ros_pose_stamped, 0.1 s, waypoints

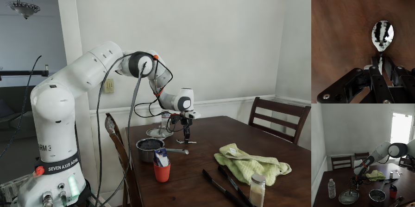R 716 -32 14, 0 0 -100, 73 68 -1, 19. Camera -137 -623 498, 68 70 -22, 71 -71 -3
pose: {position: {x: 0.7163, y: -0.0322, z: 0.0142}, orientation: {x: -0.399, y: -0.917, z: 0.003, w: 0.001}}
gripper: {position: 0.0189}

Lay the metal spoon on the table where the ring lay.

pose: {position: {x: 0.7082, y: -0.0343, z: 0.0546}, orientation: {x: -0.393, y: -0.919, z: -0.001, w: 0.003}}
gripper: {position: 0.0605}
